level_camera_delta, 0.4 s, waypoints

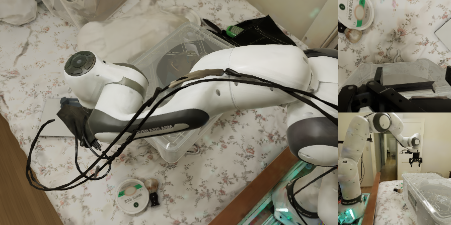R -191 762 328, 0 100 0, -71 0 70, 87. Camera 1069, 0 89 45, 100 1 0

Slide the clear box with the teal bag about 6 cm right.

R499502501500500500501
